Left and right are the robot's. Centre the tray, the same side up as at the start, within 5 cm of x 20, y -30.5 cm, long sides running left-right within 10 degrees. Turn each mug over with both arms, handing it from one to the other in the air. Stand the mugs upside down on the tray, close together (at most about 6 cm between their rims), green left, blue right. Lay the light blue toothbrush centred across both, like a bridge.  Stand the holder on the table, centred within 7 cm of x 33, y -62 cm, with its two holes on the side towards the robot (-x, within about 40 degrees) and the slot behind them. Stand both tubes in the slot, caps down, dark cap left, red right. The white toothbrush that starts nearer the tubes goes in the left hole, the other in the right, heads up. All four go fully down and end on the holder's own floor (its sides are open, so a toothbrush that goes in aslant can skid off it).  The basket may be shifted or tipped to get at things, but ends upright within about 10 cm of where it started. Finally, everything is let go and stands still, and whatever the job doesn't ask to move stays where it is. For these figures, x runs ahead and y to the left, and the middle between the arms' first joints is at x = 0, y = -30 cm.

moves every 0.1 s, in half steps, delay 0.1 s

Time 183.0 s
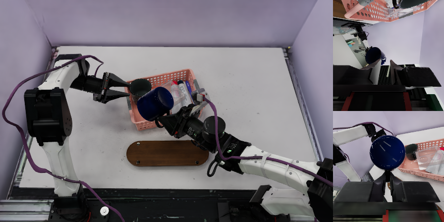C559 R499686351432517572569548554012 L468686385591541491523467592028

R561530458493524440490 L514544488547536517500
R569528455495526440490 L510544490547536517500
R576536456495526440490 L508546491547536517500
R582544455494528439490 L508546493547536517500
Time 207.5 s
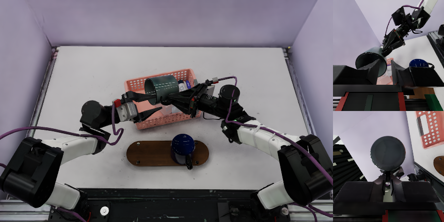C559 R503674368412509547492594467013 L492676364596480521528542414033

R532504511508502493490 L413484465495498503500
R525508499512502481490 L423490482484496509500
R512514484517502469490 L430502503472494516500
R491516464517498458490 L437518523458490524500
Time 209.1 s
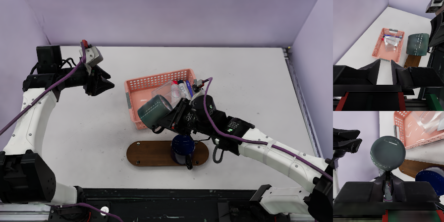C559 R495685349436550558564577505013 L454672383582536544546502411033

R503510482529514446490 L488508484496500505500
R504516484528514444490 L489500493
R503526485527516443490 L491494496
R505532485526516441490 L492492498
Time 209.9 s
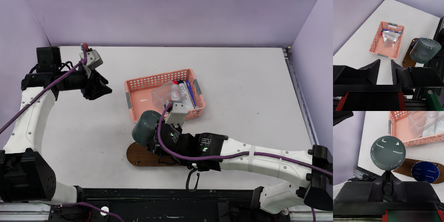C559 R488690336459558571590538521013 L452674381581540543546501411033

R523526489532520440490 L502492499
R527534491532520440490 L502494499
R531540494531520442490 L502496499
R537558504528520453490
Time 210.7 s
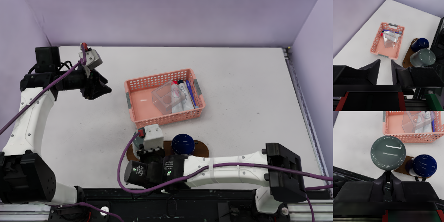C559 R486705330479557579597504523013 L452673381581539543546502411033

R532560519518514487490
R532558519517514485490
R532544519515512487490
R529534518516512488490
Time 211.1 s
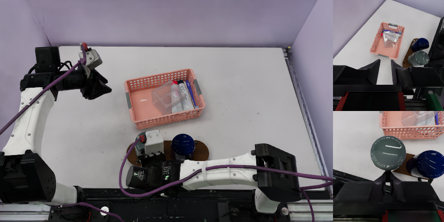C559 R486713330480557580597503523013 L452673381581539543546502411033

R532528519516512488490
R533528518515512487490
R538528517515512482490
R538528517515512482490
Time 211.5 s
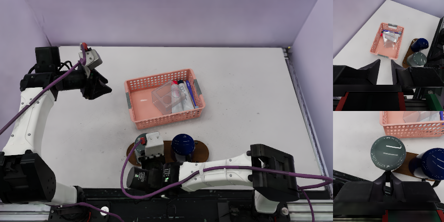C559 R485716330478556580597506523013 L452673381581539543546502411033

R538530517515512482490
R541530518515512482490
R542526517514512480490
R542520517515512482490
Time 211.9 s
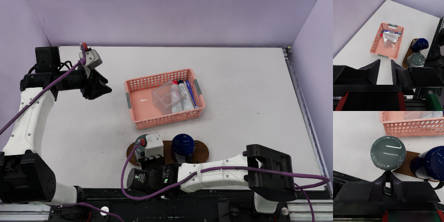C559 R485719330478556580597506523013 L452673381581539543546502411033

R541514518515512482490
R541512518515512482490
R542512517514512480490
R542512517516512479490
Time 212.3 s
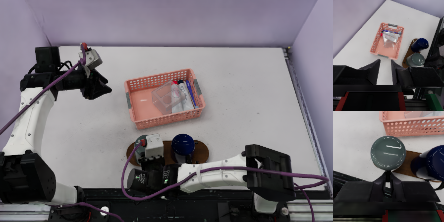C559 R485719330478555580597506522013 L452673381581539543546502411033

R541512515514512480490
R538508513513510483490
R531504510508508486490
R525502507506506490490
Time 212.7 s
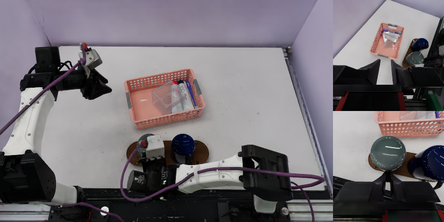C559 R488720332484553583598500519013 L452673381581539543546502411033

R515502503503502494490
R507500500
hold
hold
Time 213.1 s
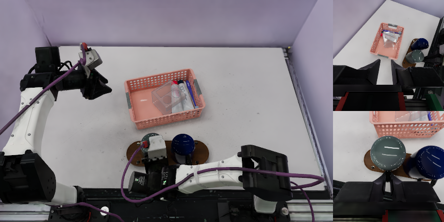C559 R490720332487552585598497517013 L452673381581539543546502411033

hold
R499500498499500498525
R499500498499500498525
R499500498499498498523
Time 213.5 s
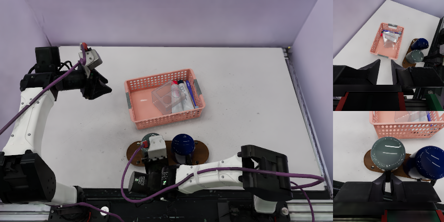C559 R490719333488550586599496516035 L452673381581539543546502411033

R496506493495496499500
R495508491493496500500
R495506491493496500500
R494506494493496500500
R494506494493496500500
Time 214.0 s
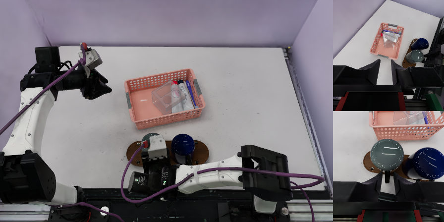C559 R491719333488550586599496516037 L452673381581539543546502411033

R494506494494498501500
R501488469
R508470447
R510432441
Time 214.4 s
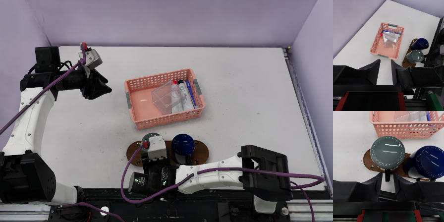C559 R490720330487552584598495518037 L452673381581539543546502411033

R513400451
R518366483501506506500
R524348502502508503500
R535380540499502498500
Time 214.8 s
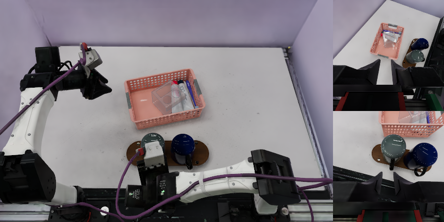C559 R488704322483553583598498521037 L452673381581539543546502411033

R543420565495496491500
R547462572493494488500
R539488579489488485500
R526504573486480487500
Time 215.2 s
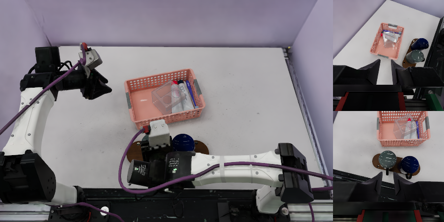C559 R494693333485557581598496521037 L452673381581539543546502411033

R521512580484476488500
R512506565487480494500
R507500563489478497500
R503498565487474498500
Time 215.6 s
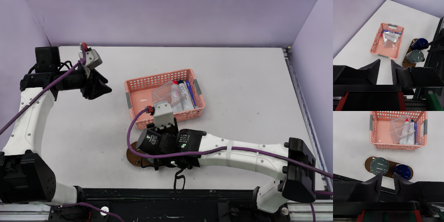C559 R498695344485564575596492526037 L452673381581539543546502411033

R507498579487474498500
R507494568491480501500
R500490567492478502500
R490488571490476503500
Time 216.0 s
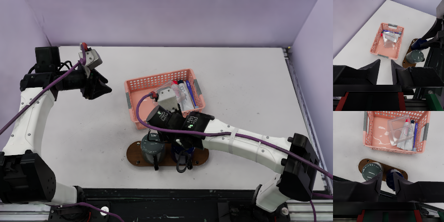C559 R503696354481571568593491536037 L452673381581539543546502411033

R493488587488474503500
R494494577492482502500
R498500573490478499500
R498502568487476498500
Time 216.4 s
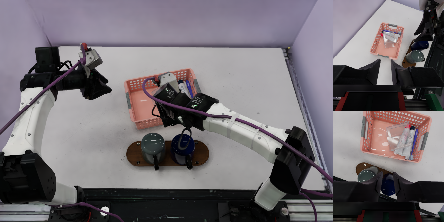C559 R505696365479575563591492540037 L452673381581539543546502411033

R501498585486474499500
R507500572490482499500
R511504567488480495500
R509506564485476495500
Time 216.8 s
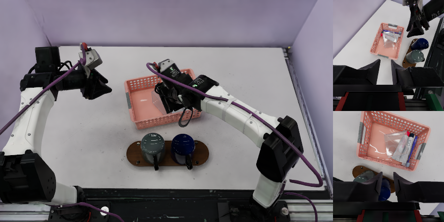C559 R507696377476579557588493547037 L452673381581539543546502411033

R507502579484474496500
R511506567487482498500
R514520564486482496500
R505528553486482496500
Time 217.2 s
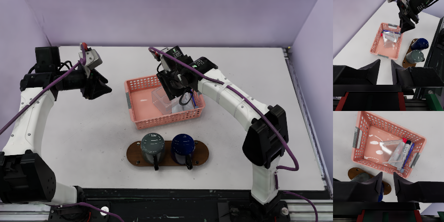C559 R509696388474583549584494554037 L452673381581539543546502411033

R496526560487482498500
R497524543490486499500
R501528530493492500500
R497528518496494500500
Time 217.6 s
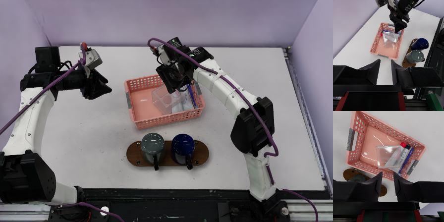C559 R508700396473586543580495560037 L452673381581539543546502411033

R487524521
R485524525
R485522525
R485516525503498505500
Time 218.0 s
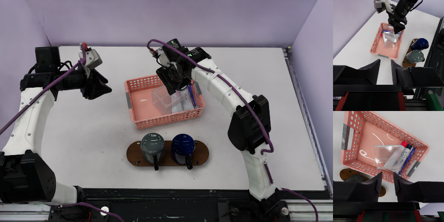C559 R507704396474588540579495561037 L452673381581539543546502411033

R484510528505498509500
R482508529505498509500
R480510530505498509500
R482510529505500509500
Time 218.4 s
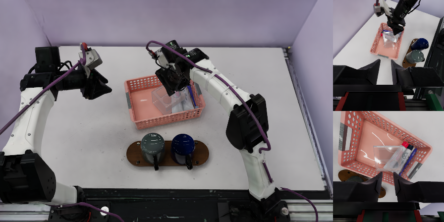C559 R507706397474588540579496562037 L452673381581539543546502411033

R486506527507500508500
R488500523507500508500
R489498520507500508500
R490498519504500507500
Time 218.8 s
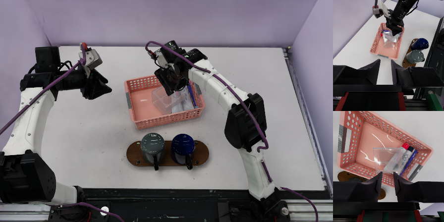C559 R506707398473588540579496561037 L452673381581539543546502411033

R492498518504500507500
R493500516503500505500
R495500512
R499498510
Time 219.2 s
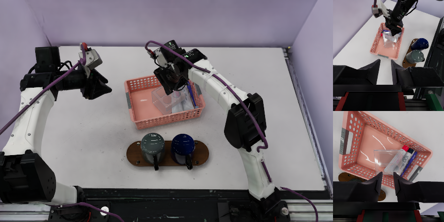C559 R505707400472587541579497562037 L452673381581539543546502411033

R500498507
R499496503
hold
hold
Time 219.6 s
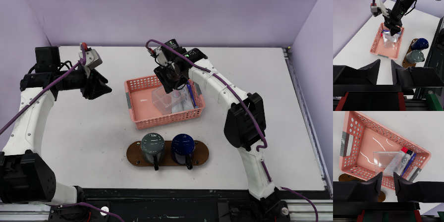C559 R505707401471586542579497561037 L452673381581539543546502411033

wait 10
R502518496
R503532494
R505538493500498500500
R505538493
R500520500504498502500
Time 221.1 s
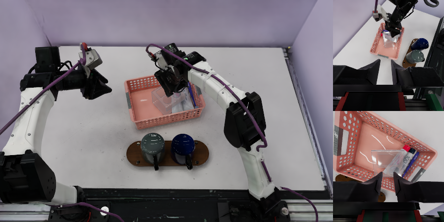C559 R506714399473588539579497562037 L452673381581539543546502411033

R497504506507498505500
R497496506508498507500
R498500504507498505500
R500502500505498504500
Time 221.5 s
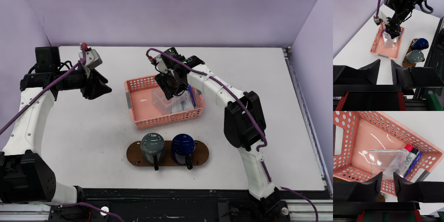C559 R505718399472588539578497562037 L452673381581539543546502411033

R499498503507500505500
R499498503507500505500
R501496502505500504500
R501486502506500503500
